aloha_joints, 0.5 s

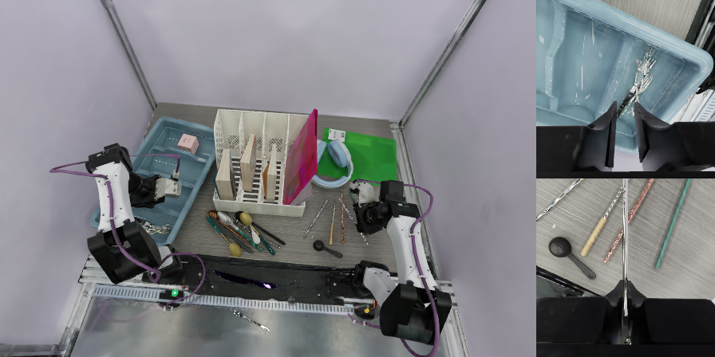R joints -8 55 40 -56 -16 -31, 174 -299 98, 34 23 -91, 46 -89 -6, 4. L joints 29 72 66 -86 18 110, 182 379 170, 12 -30 -95, -98 -16 -7, 21. Camera -185 -2 978, 51 2 -86, 7 -100 2
[0.499, 1.261, 1.160, -1.501, 0.319, 1.923, 0.23, -0.131, 0.968, 0.692, -0.972, -0.277, -0.546, 0.04]

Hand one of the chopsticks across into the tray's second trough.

[0.351, 1.173, 1.143, -1.488, 0.450, 1.942, 0.28, 0.346, 0.816, 0.698, -1.086, -0.107, -0.102, 0.00]
